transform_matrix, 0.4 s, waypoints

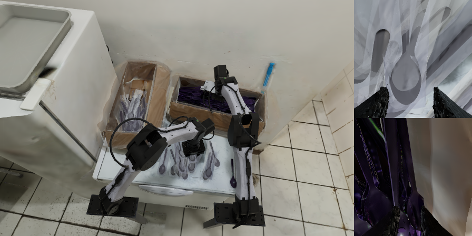R 597 -211 122, 47 -16 -87, 82 -30 49, 23. L 258 -71 49, -12 -7 -99, 25 -97 3, 43. Camera -97 2 984, 52 2 -86, 6 -100 1
right matrix: 0.341 0.817 0.465 0.597 0.940 -0.301 -0.159 -0.211 0.010 0.492 -0.871 0.122; gripper: 0.023
left matrix: 0.961 0.246 -0.125 0.258 0.239 -0.969 -0.066 -0.071 -0.137 0.033 -0.990 0.049; gripper: 0.043

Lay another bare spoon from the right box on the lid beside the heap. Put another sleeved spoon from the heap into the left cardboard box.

right matrix: 0.358 0.830 0.428 0.594 0.934 -0.315 -0.171 -0.212 -0.007 0.460 -0.888 0.103
left matrix: 0.959 0.245 -0.139 0.256 0.241 -0.969 -0.047 -0.069 -0.146 0.012 -0.989 0.038
